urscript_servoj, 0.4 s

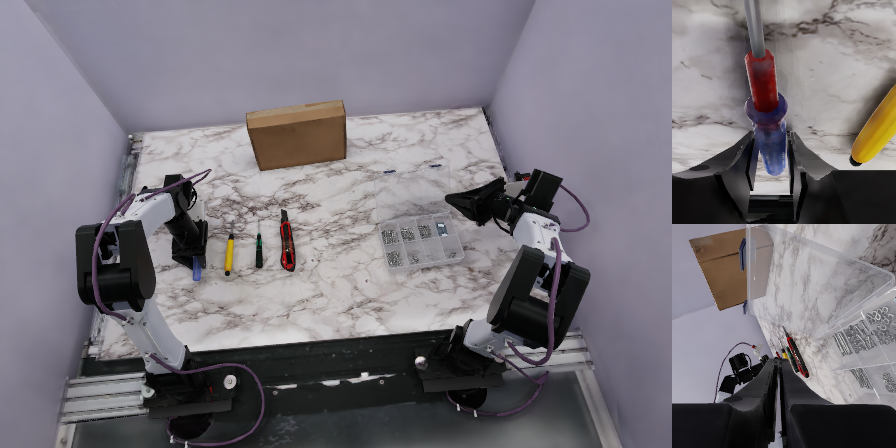R joints -31 85 49 -13 -52 49, 347 -340 159, 74 48 -47, -41 -23 -88, 0. L joints 1 111 71 -50 1 -1, 304 314 18, -2 0 -100, 2 -100 0, 22. Camera -129 -25 949, 48 -3 -88, -9 -100 -2
servoj([-0.5453, 1.4866, 0.8483, -0.2196, -0.9145, 0.8478]) # right
rq_move(255) # right
servoj([0.0090, 1.9407, 1.2419, -0.8724, 0.0106, -0.0128]) # left
rq_move(186) # left

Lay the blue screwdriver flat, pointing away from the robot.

servoj([0.0090, 1.9407, 1.2419, -0.8713, 0.0106, -0.0134]) # left
rq_move(112) # left
